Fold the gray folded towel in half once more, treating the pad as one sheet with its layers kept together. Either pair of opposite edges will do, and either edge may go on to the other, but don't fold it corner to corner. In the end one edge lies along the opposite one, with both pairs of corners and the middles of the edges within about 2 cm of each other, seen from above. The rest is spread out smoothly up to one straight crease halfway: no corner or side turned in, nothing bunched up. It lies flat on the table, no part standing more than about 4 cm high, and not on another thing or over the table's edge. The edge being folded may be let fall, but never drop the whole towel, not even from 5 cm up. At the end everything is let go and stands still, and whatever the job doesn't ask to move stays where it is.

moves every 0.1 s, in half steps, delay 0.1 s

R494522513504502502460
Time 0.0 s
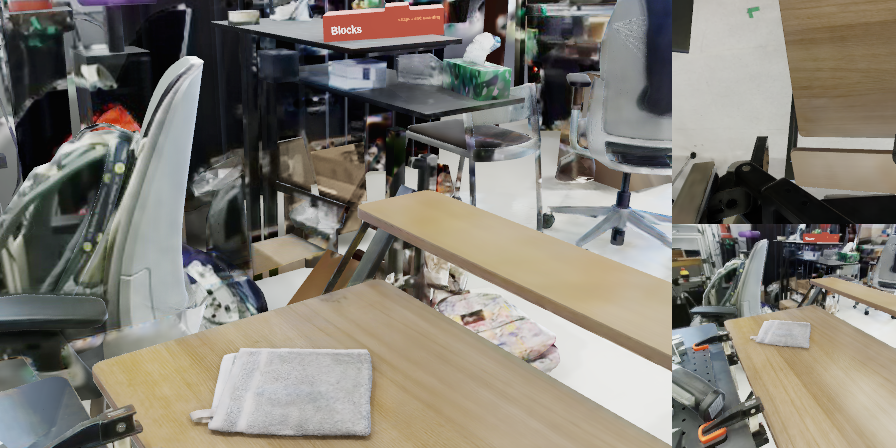C521 R511505354531595491457522587089e378442317

R487542529507506505460
R473584555515512508460
R467614581523516511460
R461636596527518513466
R459644598529520513475
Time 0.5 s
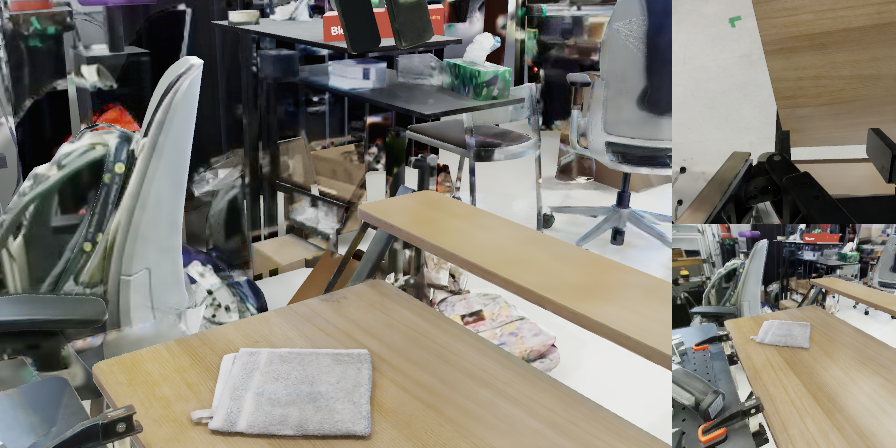C521 R507517360526597496460515590054e380441318

R459646598529522513484
R459644596531522514493
R457644594531522514500
R459644594529522513500
R459644592528524515500
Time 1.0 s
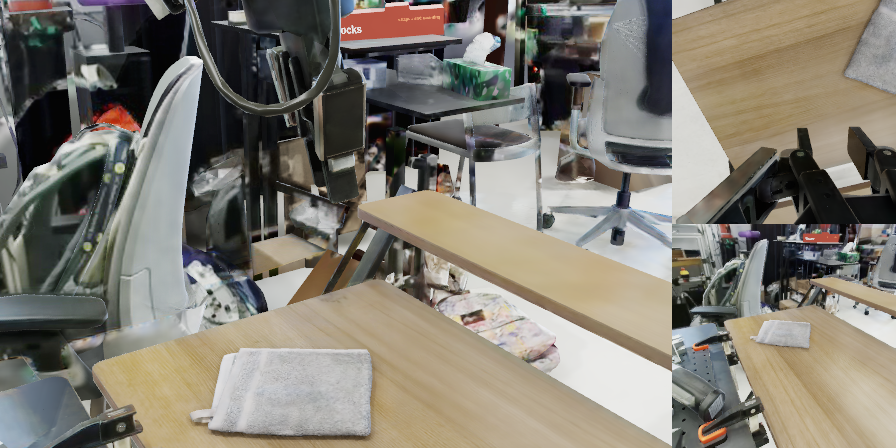C521 R499544378516598511470495595034e388440321

R461646592528524515500
R464648588528524515500
R468650587527522513500
R471652581525520513500
R475652576525518513500
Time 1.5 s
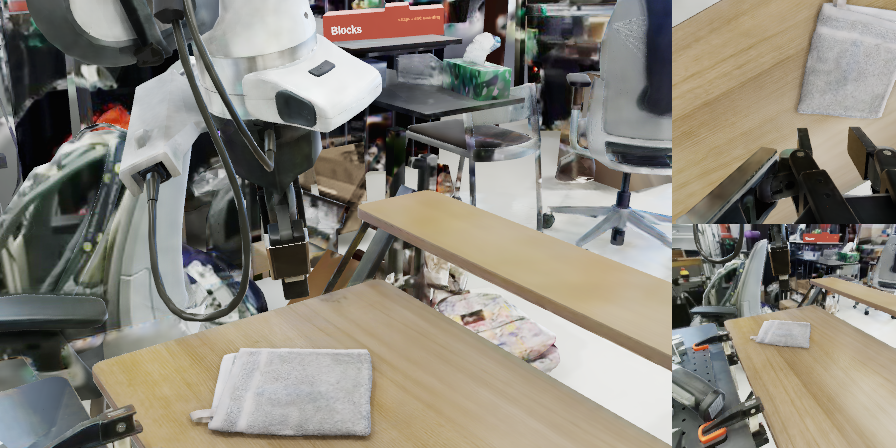C521 R490571395508596527486474596034e402441330

R490612551515512508500
R496612550515510506500
R507574541512506503500
R504594553518508504500
R504602549518510504500
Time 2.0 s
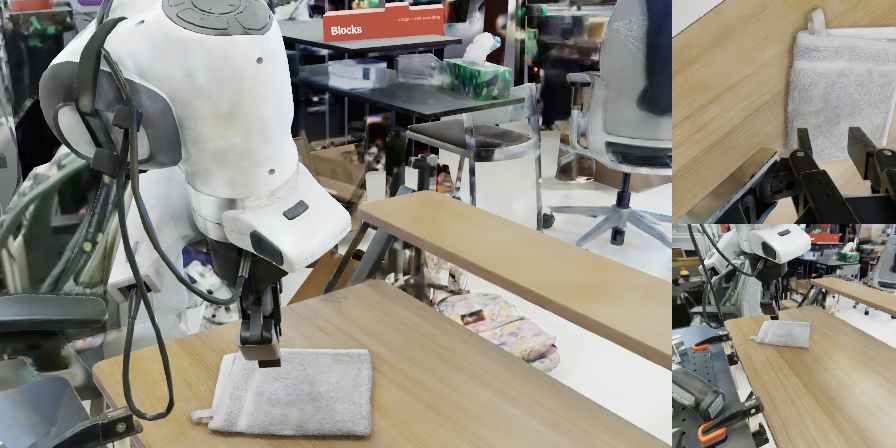C521 R484592404504593537497463593034e417447344

R505614547517512506500
R512606534513510506500
R520590522510508503500
R524556517506504499500
R522528515504502496500
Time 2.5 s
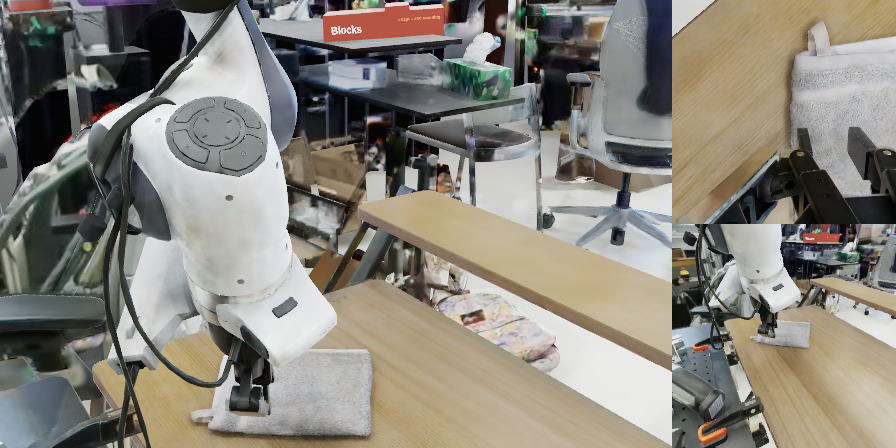C521 R481609409501589545505455589034e430455353

R520508514
R517498512
R513496508
R511496505
R510498501
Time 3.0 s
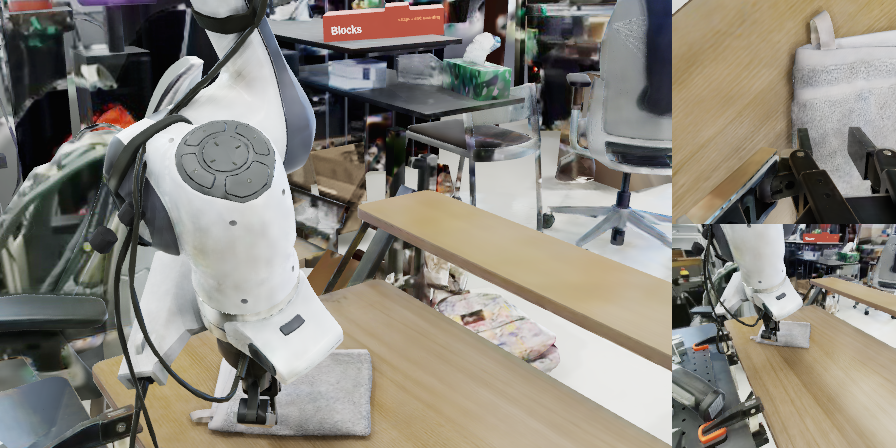C521 R483612411502589546505454588034e434458354

R508500499
R504502498
hold
hold
hold
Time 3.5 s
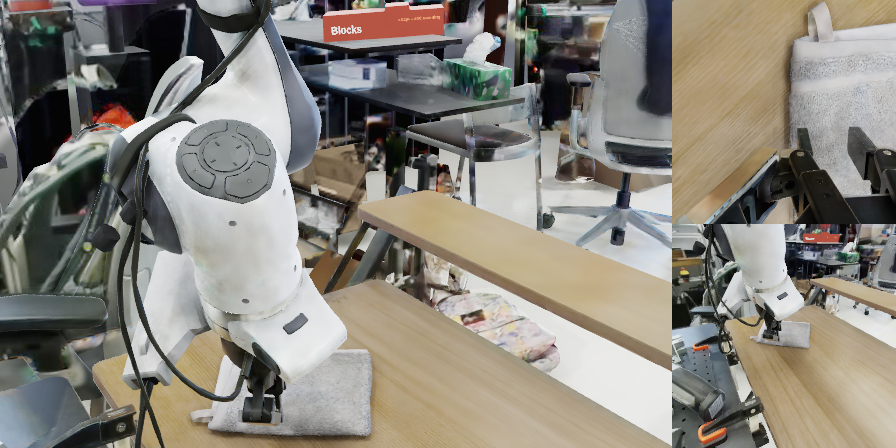C521 R484612411503588547505453588034e434458354

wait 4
R502504498
R505508494
R507512493
R509514489
R512516487
R514516487
